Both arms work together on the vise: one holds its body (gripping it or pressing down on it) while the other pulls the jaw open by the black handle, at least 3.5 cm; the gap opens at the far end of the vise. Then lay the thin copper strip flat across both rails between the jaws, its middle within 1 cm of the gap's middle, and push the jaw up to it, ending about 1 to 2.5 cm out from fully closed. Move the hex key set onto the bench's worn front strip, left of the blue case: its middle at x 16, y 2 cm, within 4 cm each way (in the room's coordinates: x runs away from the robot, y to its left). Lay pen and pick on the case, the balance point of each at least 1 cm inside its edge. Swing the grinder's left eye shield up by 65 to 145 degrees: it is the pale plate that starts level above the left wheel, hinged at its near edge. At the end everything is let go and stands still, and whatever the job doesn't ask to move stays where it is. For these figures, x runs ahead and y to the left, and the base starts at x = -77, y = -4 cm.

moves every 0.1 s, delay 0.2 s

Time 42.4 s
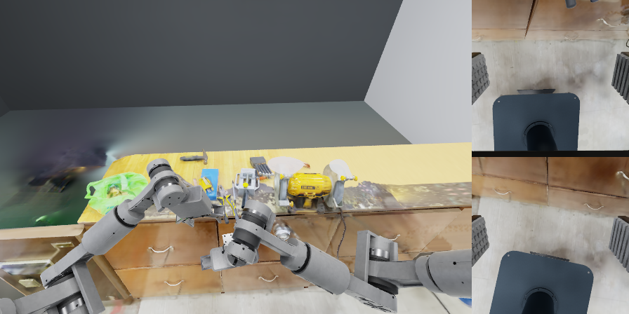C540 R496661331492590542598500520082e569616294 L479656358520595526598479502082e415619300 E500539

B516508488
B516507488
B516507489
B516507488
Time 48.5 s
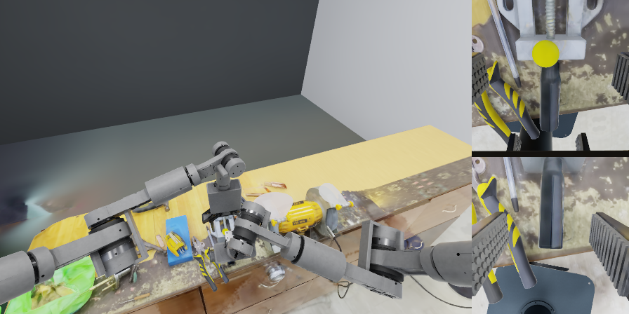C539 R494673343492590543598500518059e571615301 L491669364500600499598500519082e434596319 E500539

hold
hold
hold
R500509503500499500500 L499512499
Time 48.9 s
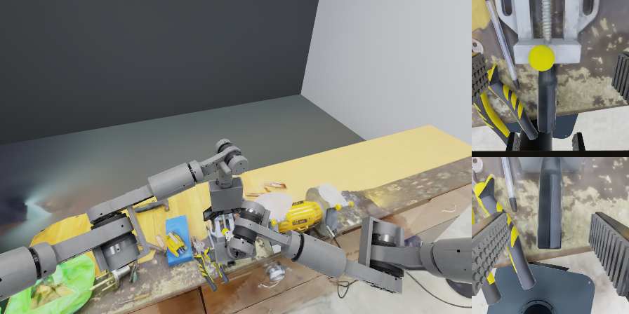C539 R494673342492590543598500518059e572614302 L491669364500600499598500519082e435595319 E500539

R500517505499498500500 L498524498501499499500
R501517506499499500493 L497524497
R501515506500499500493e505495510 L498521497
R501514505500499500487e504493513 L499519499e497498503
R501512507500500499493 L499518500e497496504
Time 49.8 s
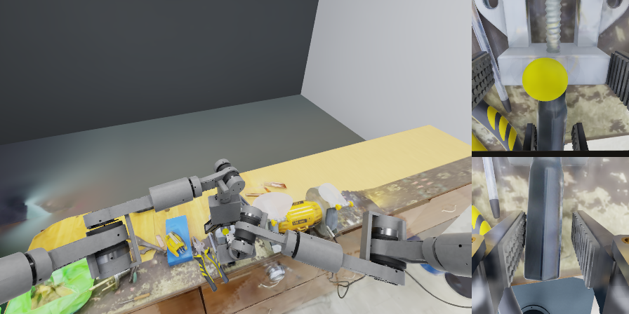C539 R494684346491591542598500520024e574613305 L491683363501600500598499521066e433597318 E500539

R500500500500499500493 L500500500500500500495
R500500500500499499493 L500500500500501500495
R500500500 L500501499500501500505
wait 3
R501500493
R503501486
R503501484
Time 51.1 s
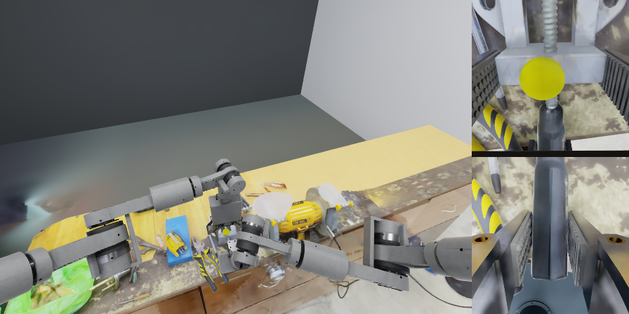C539 R496684339492590542598500520024e576615303 L491683363501600500598499521066e433597318 E500539

R503500486
R501500492
hold
hold
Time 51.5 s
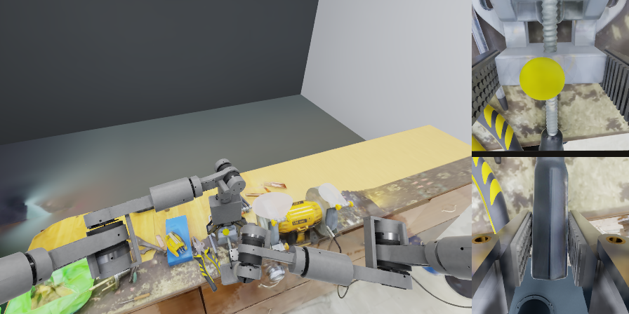C539 R497684334492590542598500520024e577615303 L491683363501600500598499521066e433597318 E500539

hold
L500499500500500500514
L500499500500500500505
L500500501500497500513
L500500500500498500509e496493507
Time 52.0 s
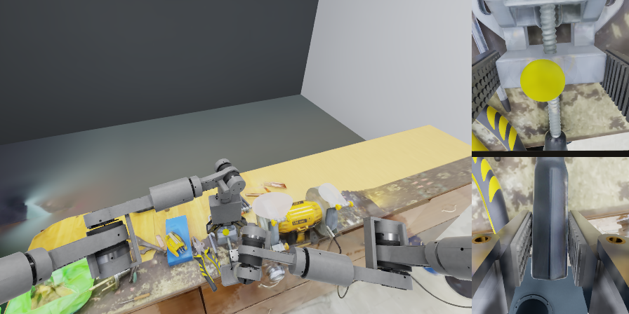C539 R498684334492590542598499521024e577615303 L491683363501600500598499518072e432597319 E500539

L500483499500499500508e490489514
L496467503500500501505
L482468501497496498494
L467473500494492497494
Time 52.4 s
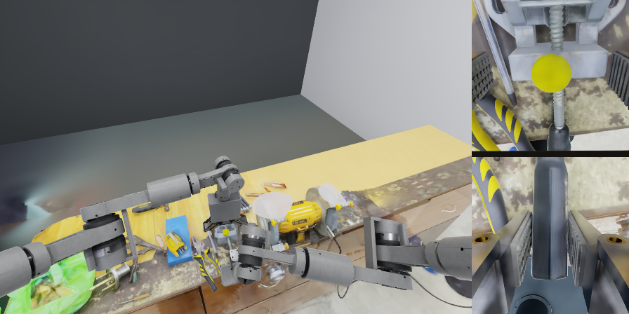C539 R498684334492590542598499520024e577615303 L489674363501600499598499520078e426595323 E500539

L453487499491491496482
L445499498489489495486e445505508
L443501498489488496481e445504504
L441501499490488497490
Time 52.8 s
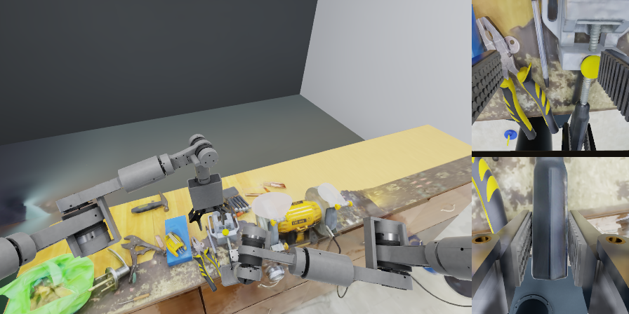C539 R498684334492590542598499521024e577615303 L468668364508599487594497534055e409595327 E500539

L443501497489489496480
L443501497489489495488
L445503497489488495479
L446505497488487495487
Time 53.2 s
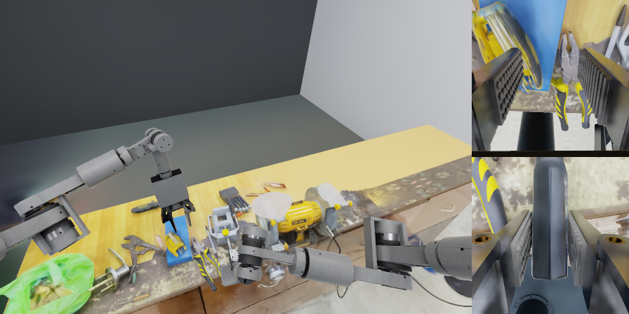C539 R498684334492590542598499521024e577615303 L447668363516595475588497547032e392596326 E500539

L464512498492492497492
L481520499497497500500
L494512498
L500502498
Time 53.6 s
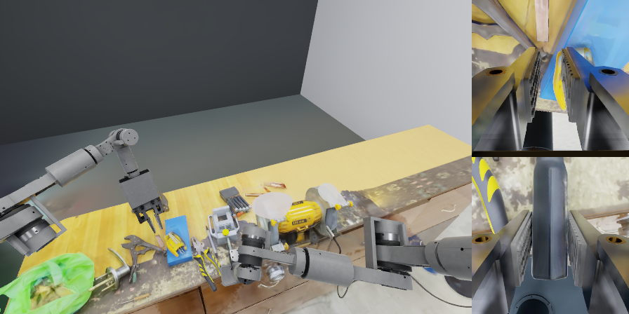C539 R498684334492590542598499520024e577615303 L430673363524591467582499557016e381596325 E500539

L502499499
L502499499
Le501503498
hold
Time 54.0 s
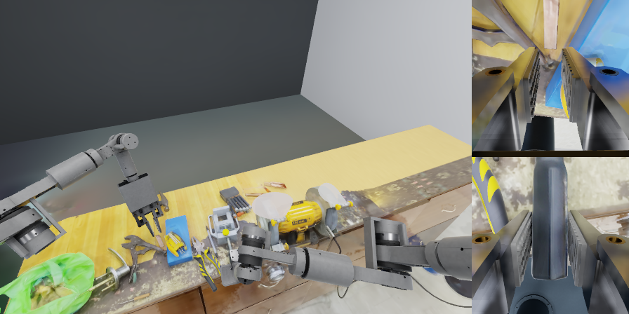C539 R498684334492590542598499520024e577615303 L429675362523591466582500557016e381597324 E500539

hold
hold
hold
hold
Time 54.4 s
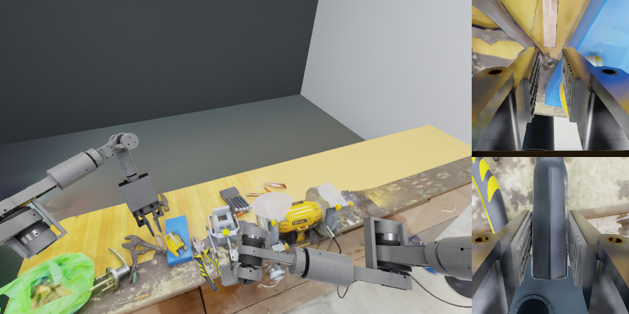C539 R498684334492590542598499520024e577615303 L429675362524591466582500558016e382597324 E500539

L499512501
L499524502501502500500
L499525501
L499523500500501500500
L499519499
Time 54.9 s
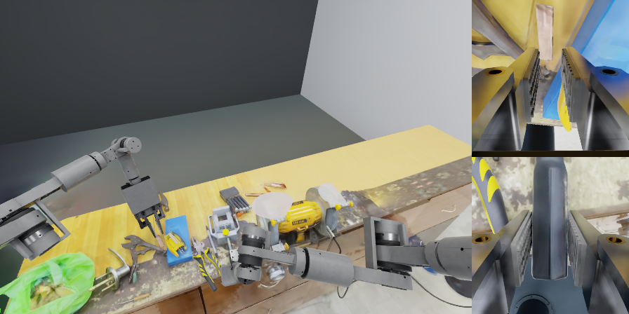C539 R498684334492590542598499520024e577615303 L430683364524591467583499556016e385598324 E500539

L500515499
L501508500
hold
hold
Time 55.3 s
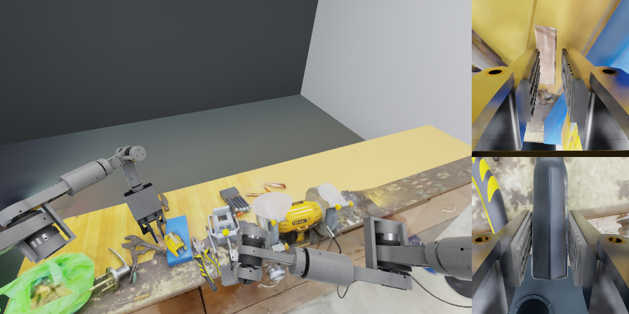C539 R498684334492590542598499520024e577615303 L430688364523591467583499556017e387599324 E500539

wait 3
L500501500
L500502500500501500493
L500502500500501500493
L500501500500501500492
L498503499
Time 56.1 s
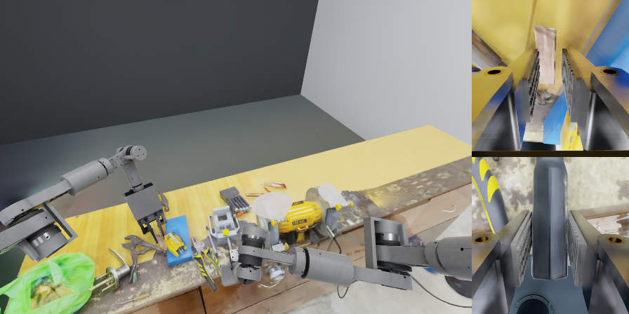C539 R498684334492590542598499520024e577615303 L430687364524591467583499556011e388599324 E500539

hold
hold
hold
hold
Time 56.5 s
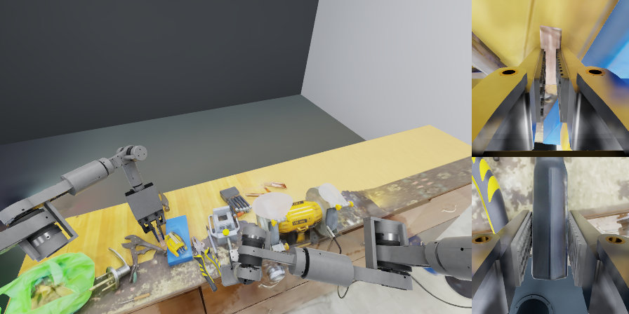C539 R498684334492590542598499520024e577615303 L430687363523591466583500555007e387598324 E500539

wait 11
L500486500
L500470500
L505464503
L511461505
L525470511501484499500
L538481516501469499500
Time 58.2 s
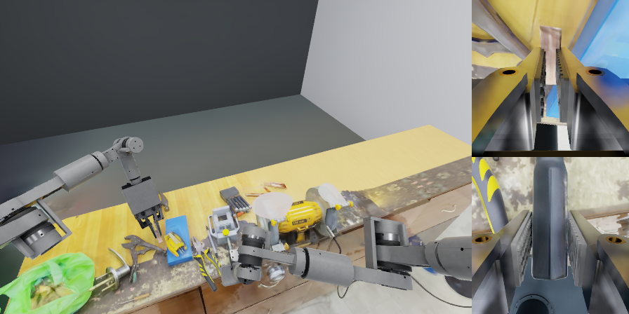C539 R498684334492590542598499520024e577615303 L431675363522591465583501555007e384598324 E500539

L545490517500468499500
L550496518500468500500
L553497518500468500500
L552498518500469499500e528516490
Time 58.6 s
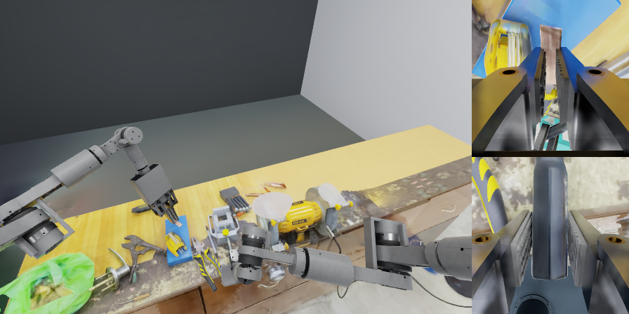C539 R498684334492590542598499520024e577615303 L451668372536592482545500589007e388600323 E500539

L551499518500468499500e532516489
L553500516500467499500
L544509512500479500500
L535516508500491500500
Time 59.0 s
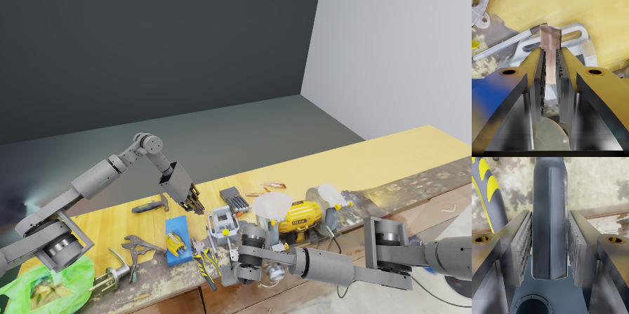C539 R498684334492590542598499520024e577615303 L475668381541591504492500600007e400605320 E500539

L525519505500496500500
L519520503
L510511501e505496504
L502502499e498497503
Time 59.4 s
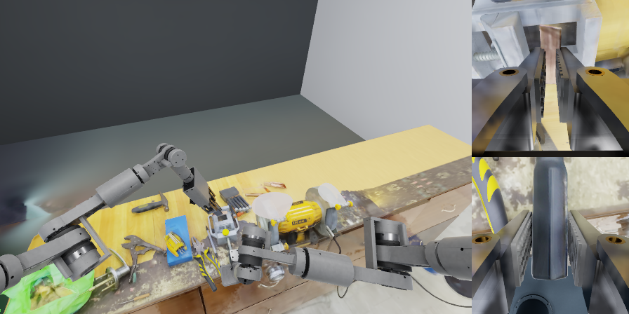C539 R498684334492590542598499520024e577615303 L485676383541591506486500599007e408606319 E500539

L498500501
hold
hold
hold
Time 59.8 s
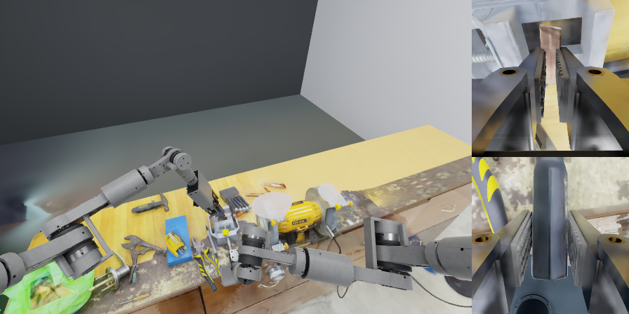C539 R498684334492590542598499520024e577615303 L485677383541591506486500599007e410605319 E500539

L500508503
L500516506499499500500
L499515504
L500512501
L500509500
L500506499e496497503
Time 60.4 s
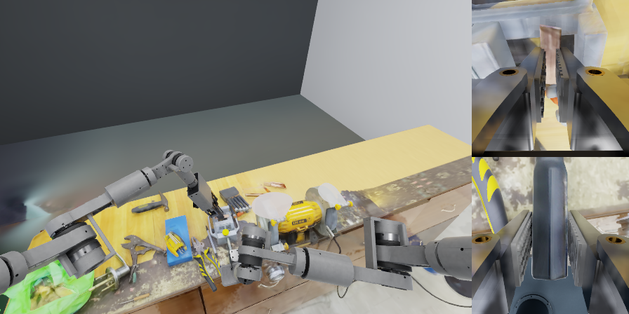C539 R498684334492590542598499520024e577615303 L485683385540591505485501599007e411604320 E500539

L501503499e495497503
L498502500
hold
hold
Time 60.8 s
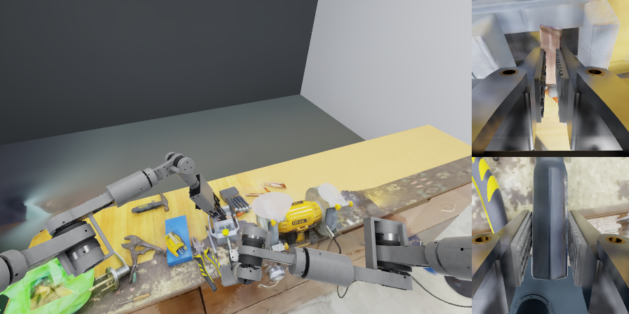C539 R498684334492590542598499520024e577615303 L486683385541591505486501599007e410603320 E500539

L498500500
L497500500
L496500499
L496500499
L498501500
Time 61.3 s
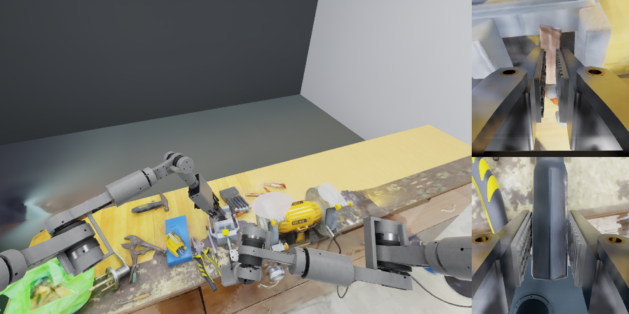C539 R498684334492590542598499520024e577615303 L485683385541591505486500599007e410603320 E500539

hold
Le496498502
Le496498502
hold
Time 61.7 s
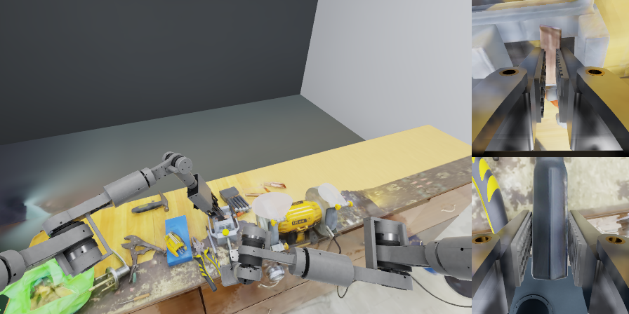C539 R498684334492590542598499520024e577615303 L485683385541591505486501599007e409604320 E500539

hold
hold
hold
L500500500
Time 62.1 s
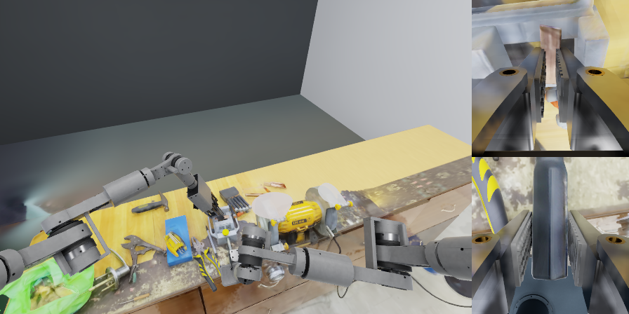C539 R498684334492590542598499520024e577615303 L485683385541591506486500599007e408603321 E500539

L500499500
L499499500500500500510
L500500500500500500510
L500486500500500500508
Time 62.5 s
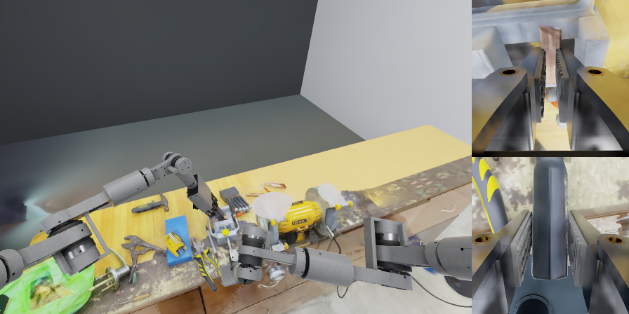C539 R498684334492590542598499520024e577615303 L484683385541591506486500599011e408603321 E500539

L500472501
L501479519504500507494e508480516
L503487536508500513493e529469521
L503498530507500511488
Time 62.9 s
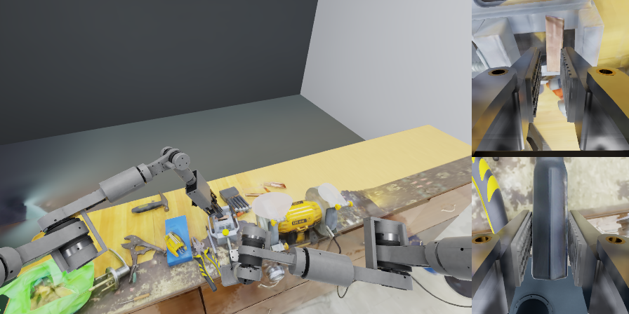C539 R497684334492590542598499520024e577615303 L483676390534594509485496599009e411599324 E500539

L504508519504500507500
L502515509502500503500
L502517502
L500511499
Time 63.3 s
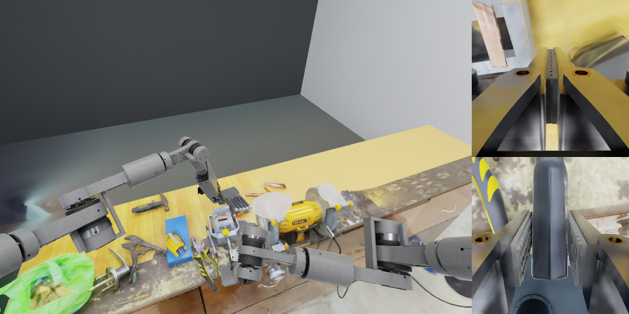C539 R498684334492590542598499520024e577615303 L485679397526596514485489598000e419592327 E500539

L499502499
L500500500
hold
hold
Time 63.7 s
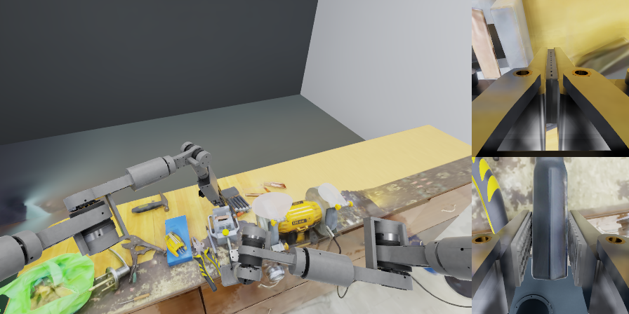C539 R498684334492590542598499520024e577615303 L485682397526596515485489598000e421593326 E500539

R499500505 L500500498
R498500510 L501500497
R497500513 L501500498
R498500513 L500500498
R498500513e499491512
R497500513e498490514
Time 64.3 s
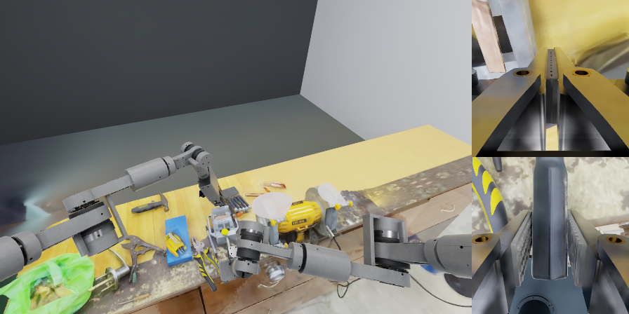C539 R496684337491591541598500520024e576613305 L486681397526595515486488598000e421593326 E500539

R497499514
R498500512 Le496495504
R499500507 Le496495504
R500500502 L498501501
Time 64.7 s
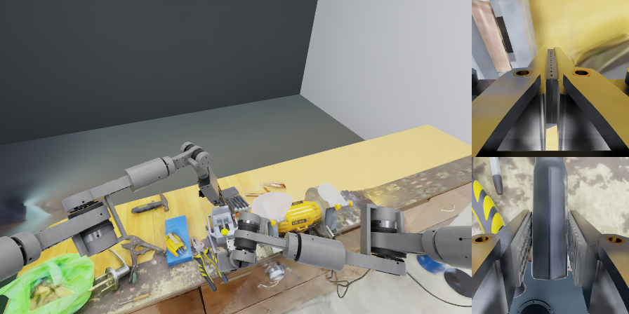C539 R495684342491591541598500520024e575611308 L485681397526595515485489598000e420593326 E500539

hold
hold
hold
hold
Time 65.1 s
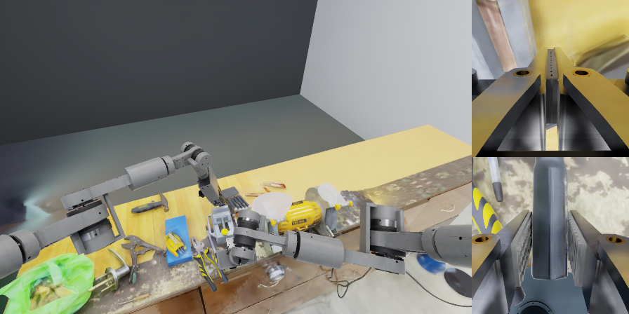C539 R495684343491591541598500521024e575610309 L485681397526596515485488598000e420592327 E500539

hold
hold
R500500501500500500514 L500486500
R500500501500500500508 L499472499
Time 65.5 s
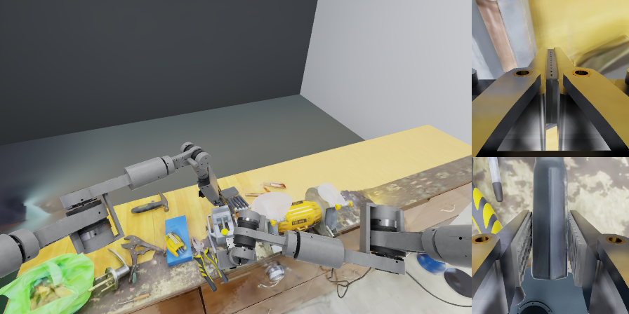C539 R495684343491591541598500521024e575610309 L485681397526596515486488598000e418592328 E500539

R500500500500501501521 L491470491500507502514
R500500499500501501515 L483472482500514504509
R501493497500501500515e500493509 L474484473500520506523
R501486494500500500507e500491511 L467497466500524507515
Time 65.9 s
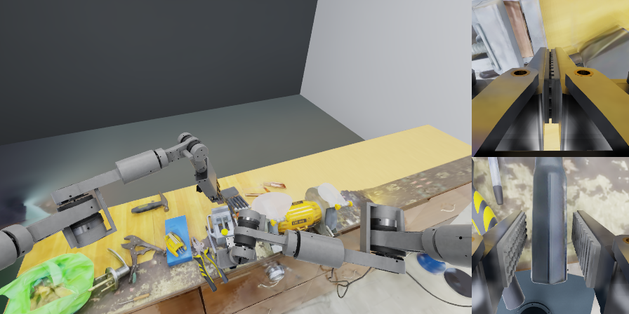C539 R494683344491590542598500521043e575610310 L482669392524596512497489599007e411591329 E500539

R503478491 L465501464500524507526
R505473486 L465501463500525508518
R514477480 L465501463500525508526
R523482475 L465502464500525508518
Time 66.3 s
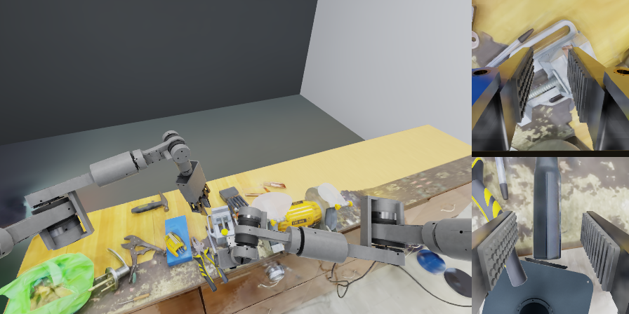C539 R497673338491590542598500521047e578608312 L466667374514599504541491591036e396594328 E500539

R532488471 L465502463500526508527
R535491469 L466502463500527508520
R528495476e519501503 L473506472500519506518e484508490
R520497483e512497505 L481509481500510504509e490510490
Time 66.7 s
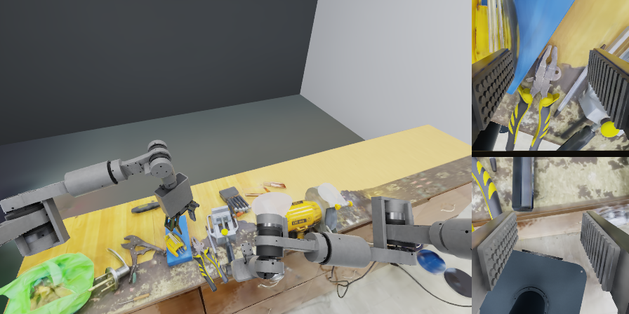C539 R509668327491590542598500521047e583609313 L453668360504600501571497570062e387595326 E500539

R511498493 L492506489499505502505
R502499498 L498501497
hold
hold
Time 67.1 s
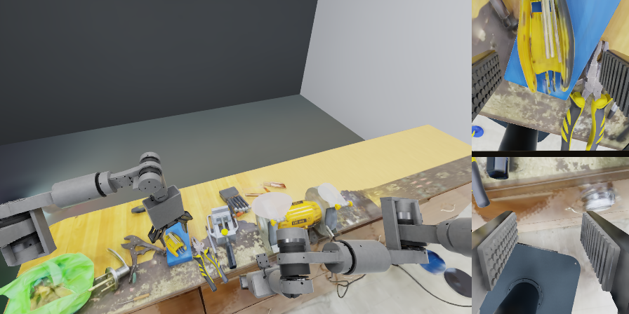C539 R514667322491590542598500521047e588609313 L448671354500600499578500563069e383598323 E500539

hold
L498510501500497500500
L496519502500495500500
L496520500500496500500
L496518499500497500500
L497515499
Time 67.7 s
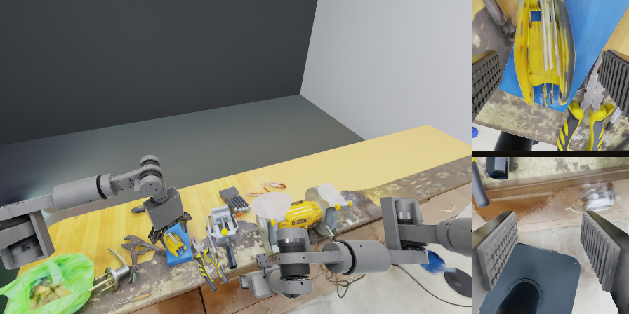C539 R514667322491590542598500521047e588609313 L447676356501600500574499567069e382599322 E500539

L499513499
L500507500500500500492
L500502500500500500492
L500501500500500500481
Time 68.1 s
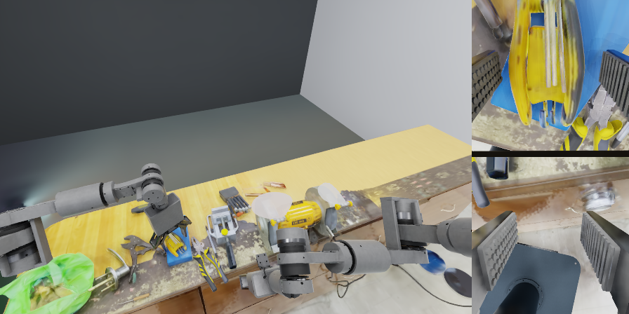C539 R514667322491590542598500521047e588609313 L446681355500600500573499568068e382601320 E500539

L500501500500500500488
L500501500500500500494
hold
hold
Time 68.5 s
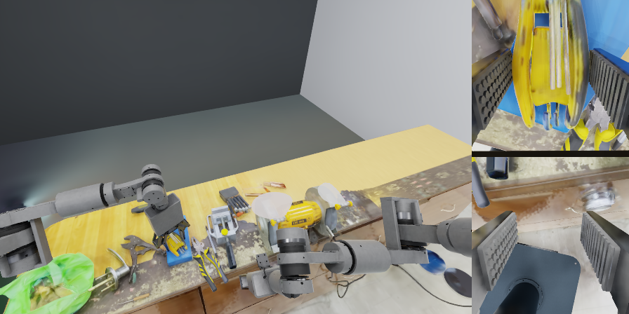C539 R514667322491590542598500521047e588609313 L446681356500600500573499568053e382601320 E500539

hold
L499490496500500500506
L498479493
L493487476500502499500
L488498459500503499500
L485503451500503500500
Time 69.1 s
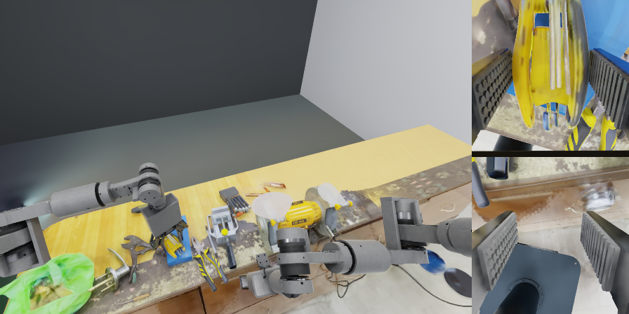C539 R514667322491590542598500521047e588609313 L445675351501600501574498567053e379602318 E500539

L484505451500503500500
L489514466e489518474
L494522480499501501500e496517477
L498523489
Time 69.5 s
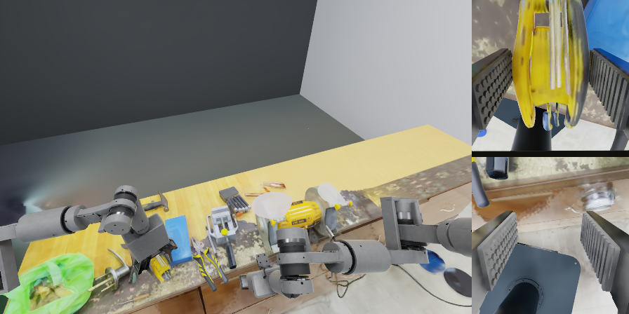C539 R514667322491590542598500521047e588609313 L438679332501600501577499564053e371607310 E500539

L499523497
L499516499
L499509499
L500504500
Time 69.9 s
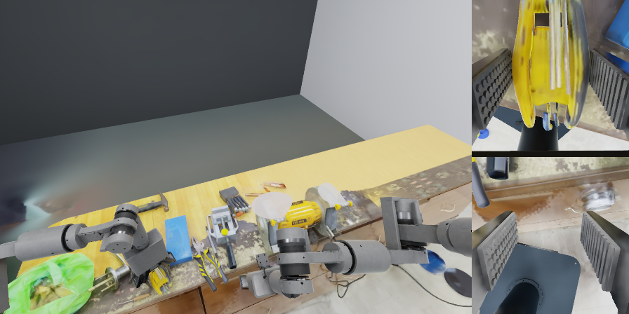C539 R514667322491590542598500521047e588609313 L438688330500600500577500564053e370611304 E500539

hold
hold
hold
L500500500500500500521
L499499500500500500521
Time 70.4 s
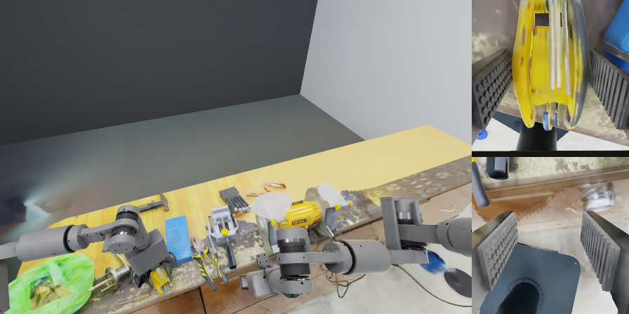C539 R514667322491590542598500521047e588609313 L438688330500600500577500564053e370611304 E500539

L498487498500500500517
L497475497500500500506
L497479496500512499496
L495487495500523499500
